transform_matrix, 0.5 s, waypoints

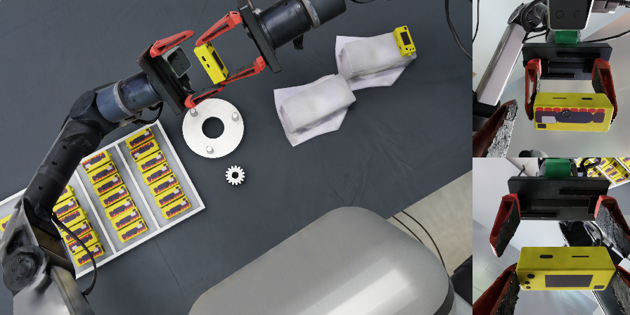R 438 -103 341, 13 95 -28, -79 -7 -61, 60. L 453 -88 322, -29 -84 47, 80 5 60, 86. Camera 217 8 919, 15 -10 -98, -55 -84 0
right matrix: 0.598 -0.790 0.134 0.438 -0.301 -0.066 0.951 -0.103 -0.743 -0.609 -0.278 0.341; gripper: 0.060
left matrix: 0.526 0.799 -0.293 0.453 -0.547 0.054 -0.835 -0.088 -0.651 0.600 0.465 0.322; gripper: 0.086

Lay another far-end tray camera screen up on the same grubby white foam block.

right matrix: 0.509 -0.846 0.156 0.430 -0.404 -0.075 0.912 -0.124 -0.760 -0.527 -0.380 0.357; gripper: 0.047
left matrix: 0.570 0.740 -0.357 0.461 -0.474 -0.059 -0.879 -0.065 -0.671 0.670 0.317 0.324; gripper: 0.087
